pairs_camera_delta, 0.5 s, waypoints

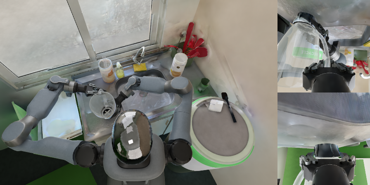R -226 150 1132, -67 74 3, 68 64 -36, 89. L -227 -2 1067, 96 15 23, -1 -82 58, 20. Camera 1119, 1 -47 -88

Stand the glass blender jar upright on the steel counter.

R: position x=-2 y=+5 z=-7 rotation rx=-0.1 ry=-1.8 rz=-0.2 grip=-30 | L: position x=-1 y=+2 z=+4 rotation rx=+0.4 ry=-0.3 rz=-0.4 grip=-20
